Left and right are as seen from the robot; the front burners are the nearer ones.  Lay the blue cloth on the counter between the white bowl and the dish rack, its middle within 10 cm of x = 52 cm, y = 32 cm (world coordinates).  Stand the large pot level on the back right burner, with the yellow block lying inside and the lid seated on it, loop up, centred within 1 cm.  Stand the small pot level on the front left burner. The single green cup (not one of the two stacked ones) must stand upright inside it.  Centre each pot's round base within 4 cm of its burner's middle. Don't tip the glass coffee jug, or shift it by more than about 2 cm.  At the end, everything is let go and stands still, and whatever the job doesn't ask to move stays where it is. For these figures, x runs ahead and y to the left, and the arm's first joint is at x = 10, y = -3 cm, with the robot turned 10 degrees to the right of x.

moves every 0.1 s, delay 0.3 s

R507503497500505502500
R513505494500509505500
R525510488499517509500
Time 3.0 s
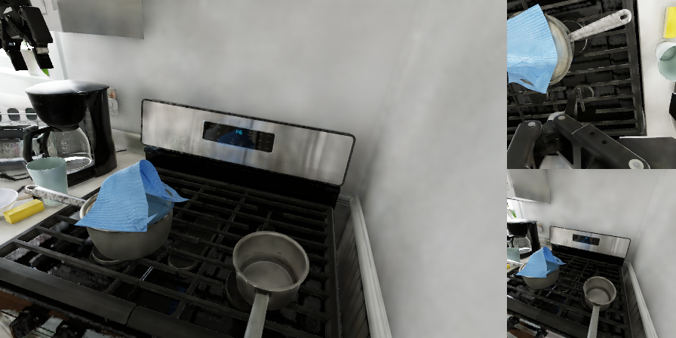C525 R391525387518598496410518541087e347462274

R533513484499524512500
R538515482499528515500
R539515482498530516500
R538514482498531516500
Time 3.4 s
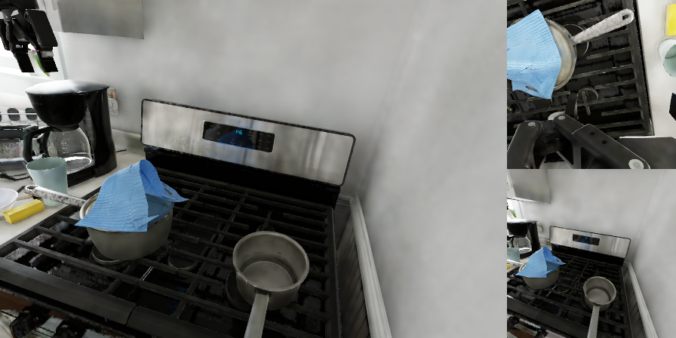C525 R395527385514599495414514549087e348462275

R538513484498531516500
R537512485498531517500
R537511486498531517500
R538510486498531517500
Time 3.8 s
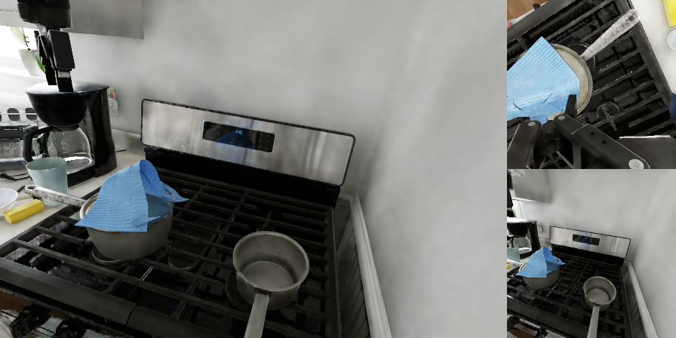C525 R408533378498600493430503571087e351461278

R539510487498531517500
R539510487498531517500
R540510487497531517500
R540510487497531517500
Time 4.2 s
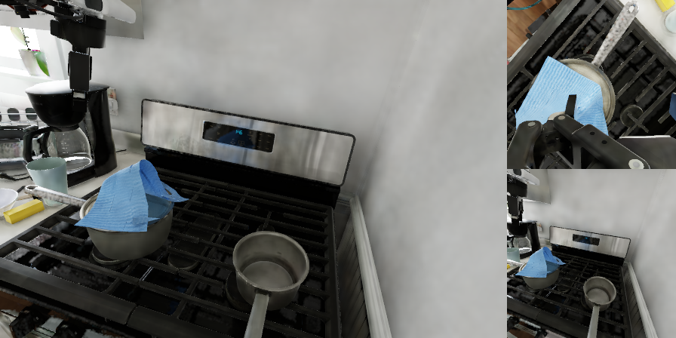C525 R421538372481598496455495589087e357461284

R541510488497531517500
R541511488497531517500
R541512489498531517500
R541514489498531517500
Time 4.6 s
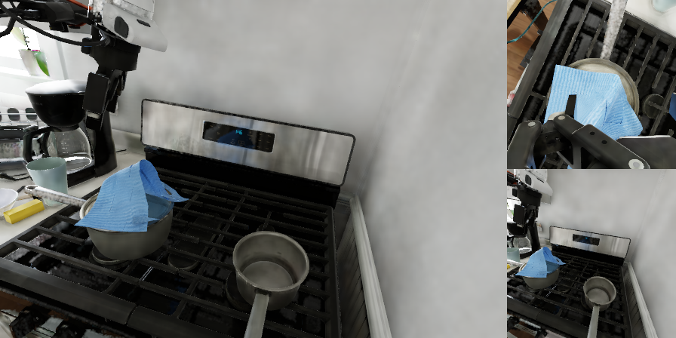C525 R433542367466594504485491598087e365462289

R541515489498530517500
R539516490497529517500
R537517491497528516500
R530513494497523514500
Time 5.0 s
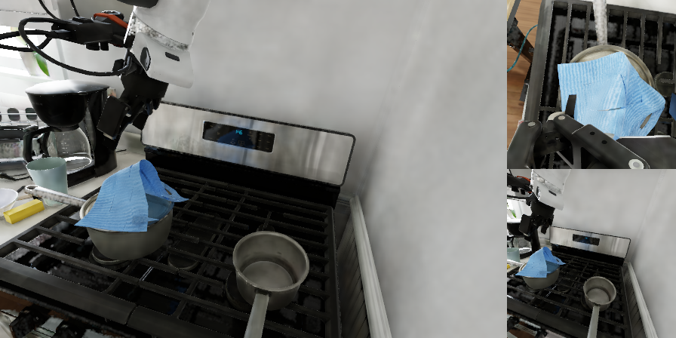C525 R446548361455588516518491598087e374464294

R523510497498518511500
R513503500498511508500
R506497503499507505500
R502494504499504504500
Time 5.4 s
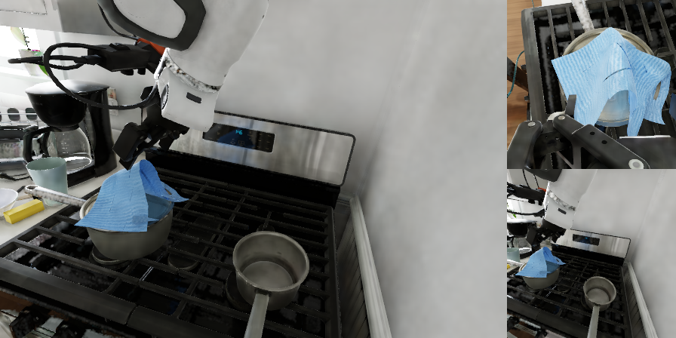C525 R456554357449581528543496590087e382467297

R500492504499503503500
R500493503499502503500
R500494503499502503500
R500496502
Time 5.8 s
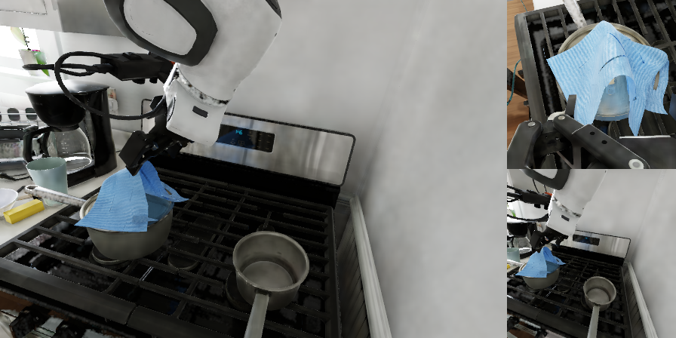C525 R459556357448580530549498587087e385468299

R501498501
hold
hold
hold
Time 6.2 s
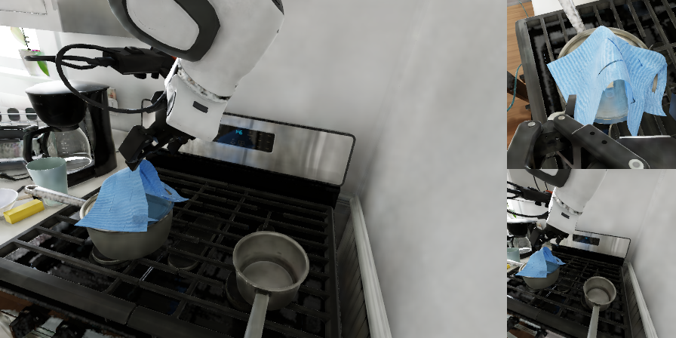C525 R458554357447579531550500587087e386469299

hold
hold
hold
R496509502500501500493
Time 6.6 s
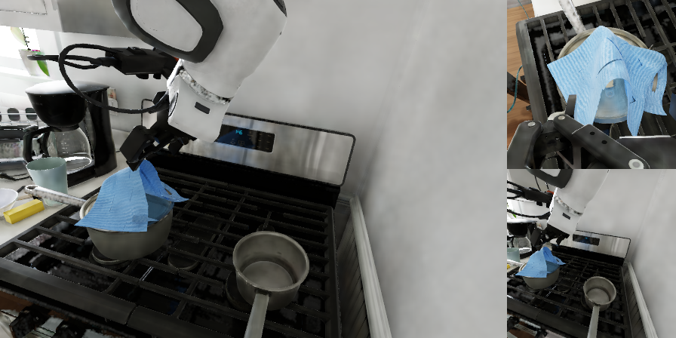C525 R459554357447579531550501586087e386469299

R492518505500503500493
R488526508500503500494
R485532510
R484532511
R484529511
R486523509
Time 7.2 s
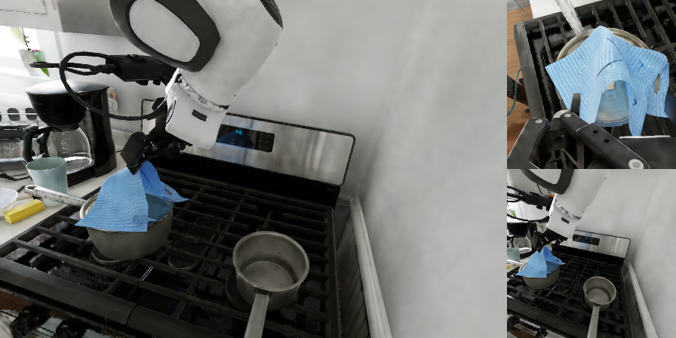C525 R457557358446578531552501586080e386469300

R489519508
R491514506501500497500
R493512505501500497500
R494509503501500497460
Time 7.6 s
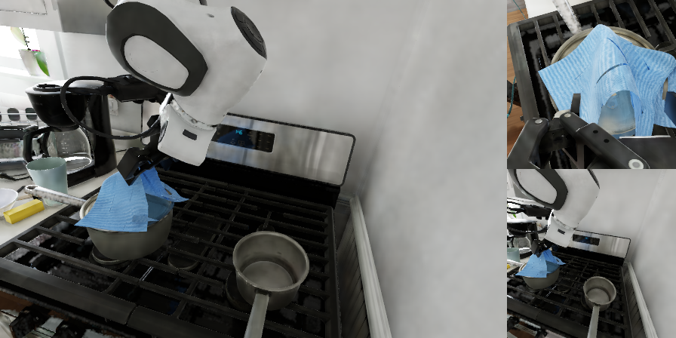C525 R453565361446578531552502585080e386469301

R495506502502500497460
R496505501502500497460
R497504501502500497460
R496503501501500497460
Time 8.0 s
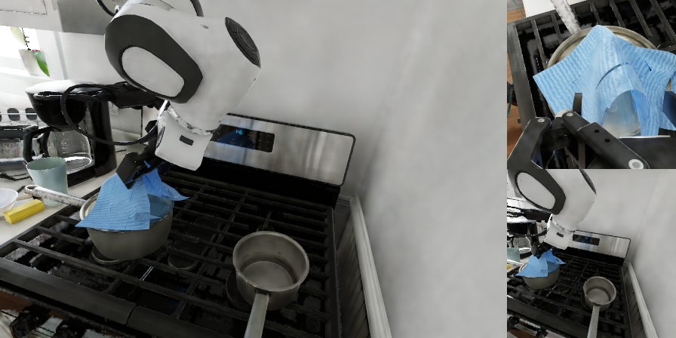C525 R452567363446578531552503585073e386469301

R496503500501500498460
R495503500501500498460
R496501499501499498460
R497500499501499499460
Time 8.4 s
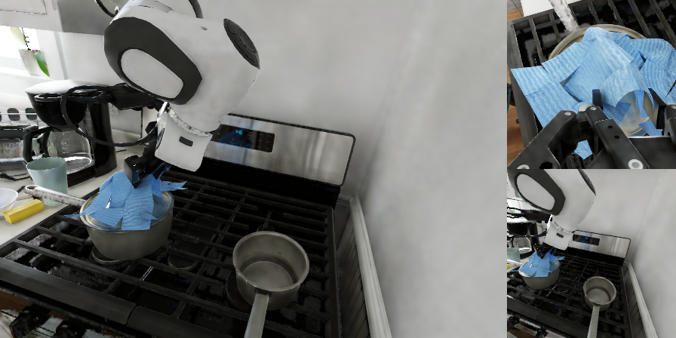C525 R452568363446578532553502585044e385469301

R498500499
hold
hold
R502500499
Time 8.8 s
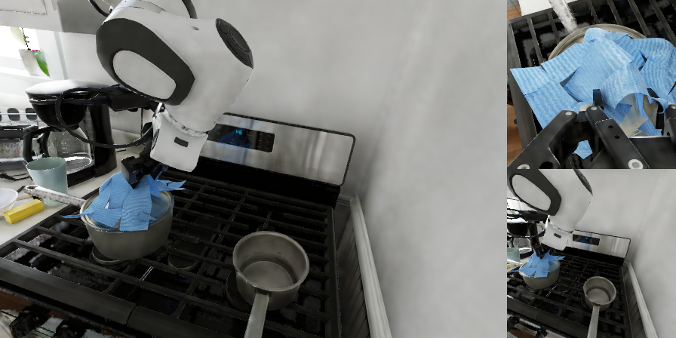C525 R451568363448579532553501585044e384468300

R502490499500498500490
R501479498500497500490
R496460498500494501490
R491444498500492502490
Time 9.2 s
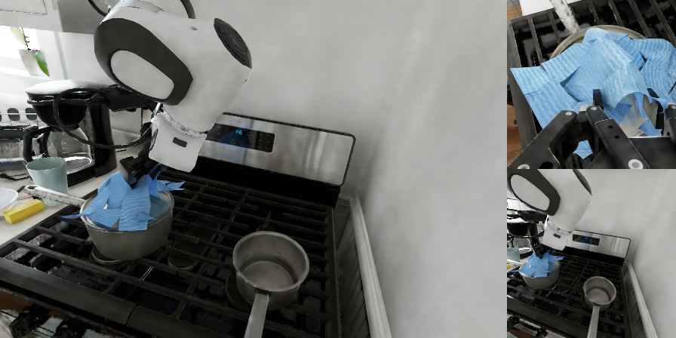C525 R451568363447579532552500585044e384468300

R481440499500491503490
R472441500499491503490
R470454500498492502490
R471466500497494502490
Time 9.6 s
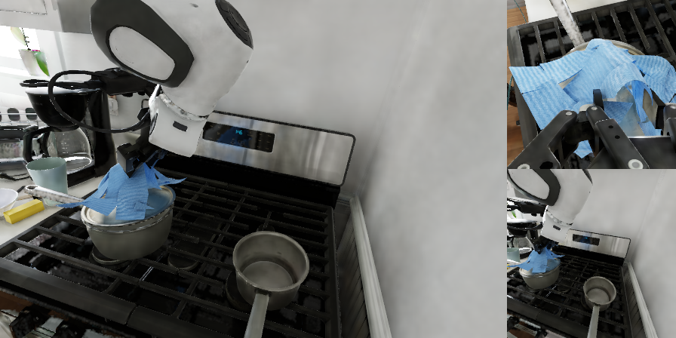C525 R449560364446578531548498588043e382467298

R481478499497497502490
R488488497496499502490
R494493495496501502490
R496495495496501502490
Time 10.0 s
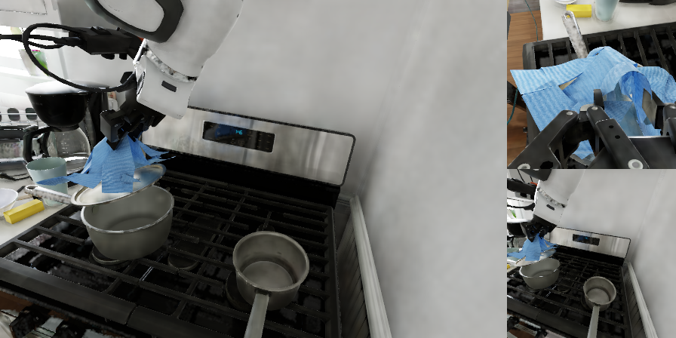C525 R442548365443577529541496591042e377465295

R496494495496501502490
R497493495496501502490
R498493496497501502490
R499494498
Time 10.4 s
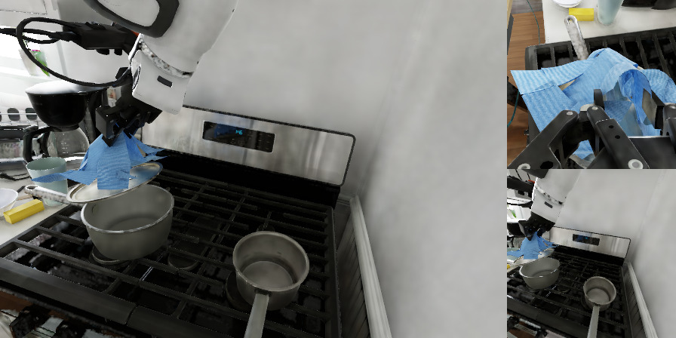C525 R440547365442577528540497592042e376465295

R501495500
R502497500
R502499500
R502501501
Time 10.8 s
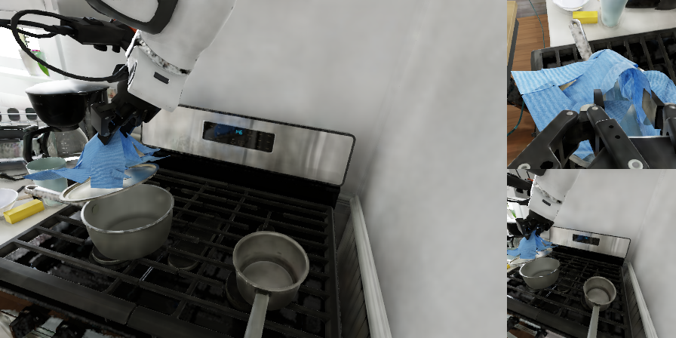C525 R439546364441576526541500591042e376464294

R501502501
R501502501
R501502501
R501502501
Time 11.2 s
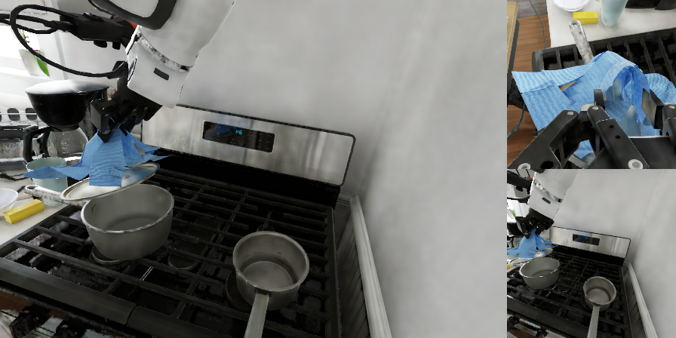C525 R439545364441577526541500591041e376464294

R502502501
R502501501
hold
hold
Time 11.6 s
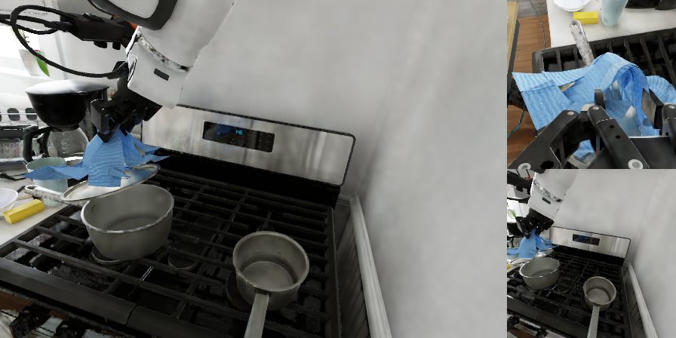C525 R439545364441577526541500591041e376464294

hold
hold
hold
hold
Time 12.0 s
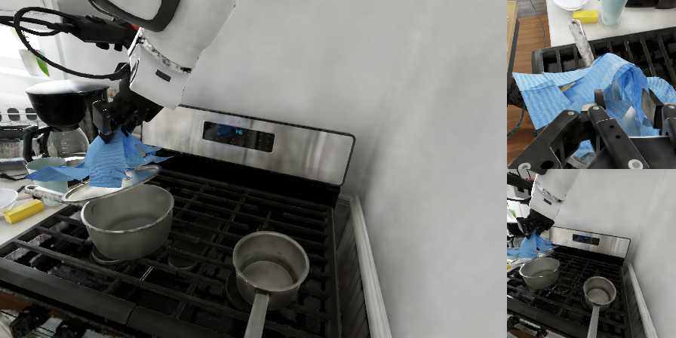C525 R439545364441577526541501591041e376465295

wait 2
R500500512
R502500524
R504501539
R505501550
R507502556
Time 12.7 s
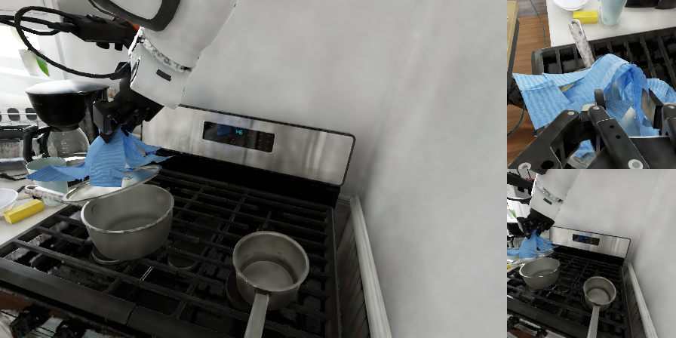C525 R439545365441577526540500592040e377465295

R509503558
R511503559
R512503559
R513502559
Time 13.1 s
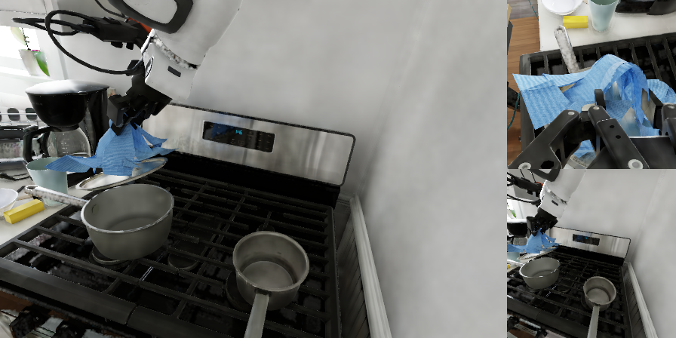C525 R439545377440576525539500592040e380467301

R513502559
R513502559
R512502559
R512506559
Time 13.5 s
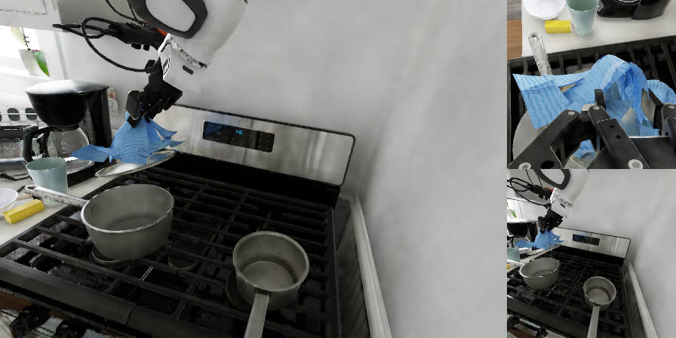C525 R441545392440577524538501592040e385471309

R512509558
R511518553
R511525548
R510534539
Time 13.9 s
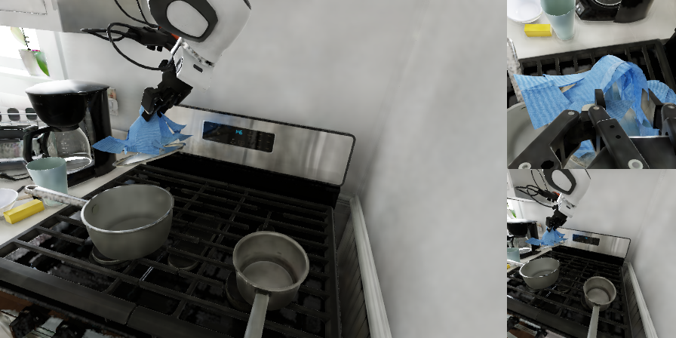C525 R443546407441577524538500592040e391477317

R509539532501503500490
R508542524501503500490
R506542518502503500490
R505542514503503500490
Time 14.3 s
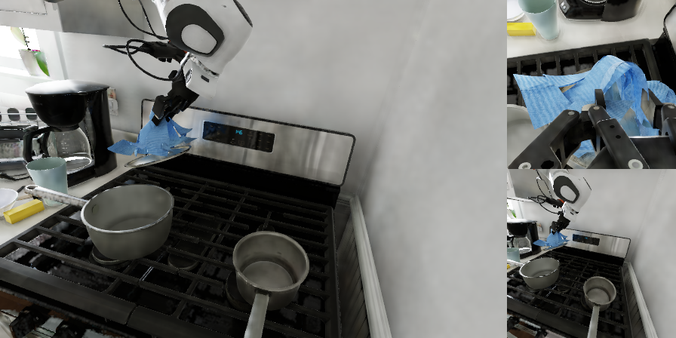C525 R444554418441577523538501593040e395485324

R504542512503502500490
R504540509504502501490
R505538507504502501490
R507532505504502501490
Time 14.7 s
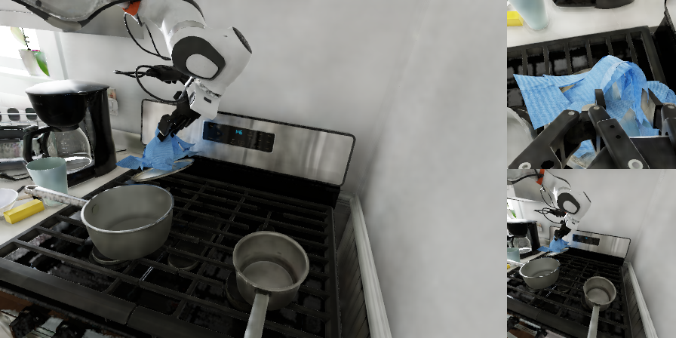C525 R445567422441578522539503592040e398490329

R509526503504502500490
R512521501504502500490
R515518500504502500490
R517517500504502500490
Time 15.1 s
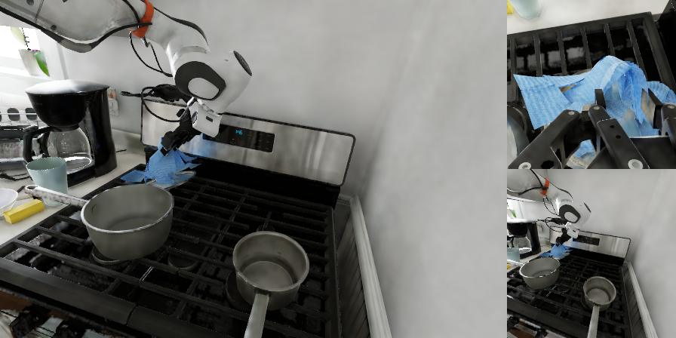C525 R446578424441578522539503592040e400494331

R518518501504501500490
R519518502504501500490
R519519502504501500490
R515514503504501500490
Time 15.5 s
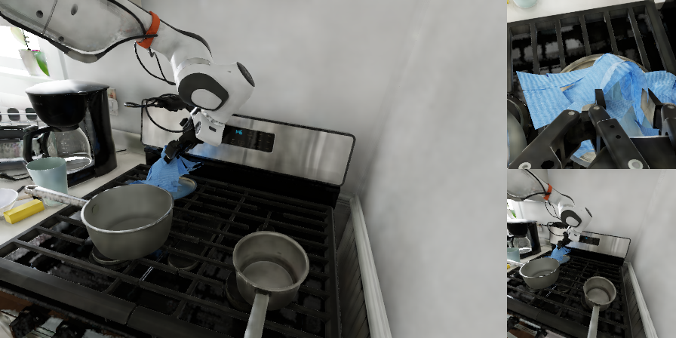C525 R449583422441578523540503592040e402497332

R511510503504501501490
R506507504503501501490
R504506503503501501490
R502506503503501501490
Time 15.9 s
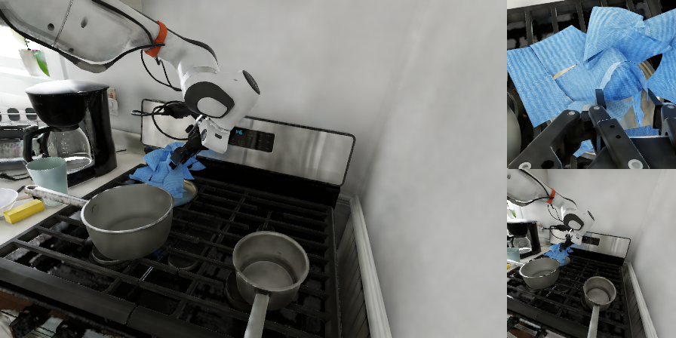C525 R453587422442578523540502592039e404500332

R502506502503501501490
R502506502
R502505502
R502504502
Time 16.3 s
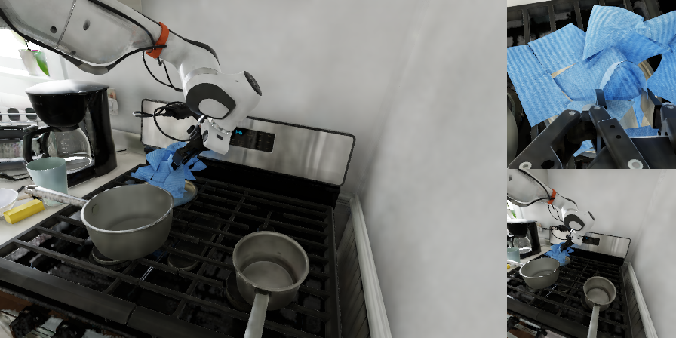C525 R453587422441577524540502592039e405500332

R501504502
R501503502
R500503501
R500503501
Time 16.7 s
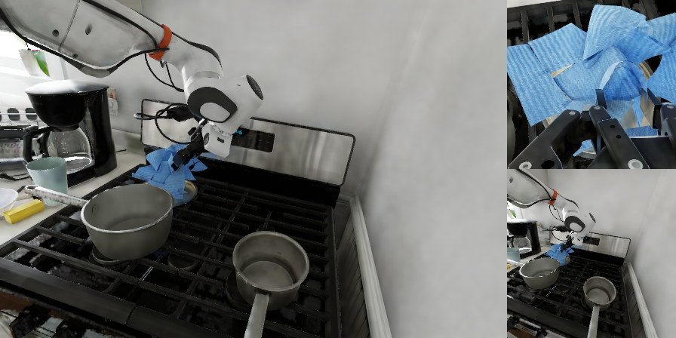C525 R454587422440576526540501591039e406501332

R500502501
R500502501
R500502501
hold
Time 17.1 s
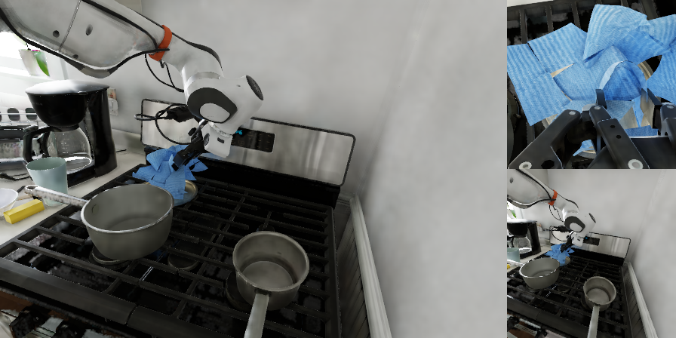C525 R454588422441576526541500591039e406501332

hold
hold
hold
hold
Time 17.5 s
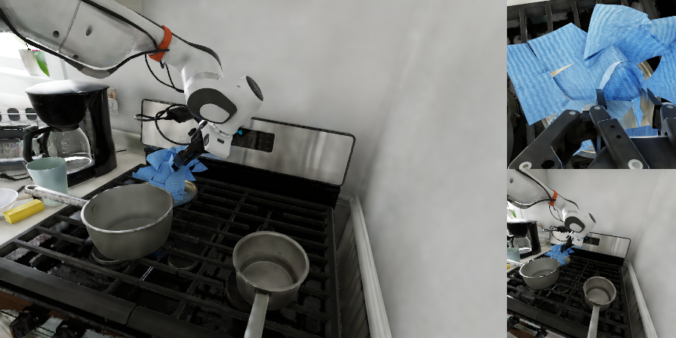C525 R454588422441576526541500591039e406501332

R499491501
R498482501
R497471502
R495461501
R493454500
